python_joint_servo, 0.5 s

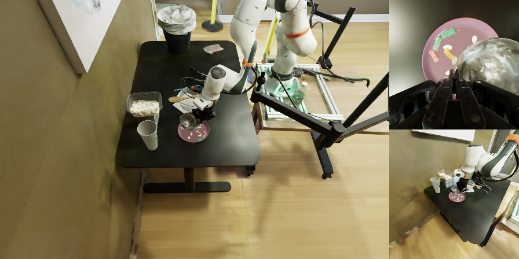R joints 24 27 8 -131 -35 165 -29, 466 313 96, 20 1 -98, 98 3 20, 4. Camera 464 1075 1037, 3 -60 -80, -100 -5 0
arm.servo_j([0.420, 0.468, 0.134, -2.280, -0.610, 2.883, -0.504])
arm.gripper.move(0.004)

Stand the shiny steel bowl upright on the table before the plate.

arm.servo_j([0.381, 0.431, 0.169, -2.318, -0.570, 2.862, -0.557])
arm.gripper.move(0.000)
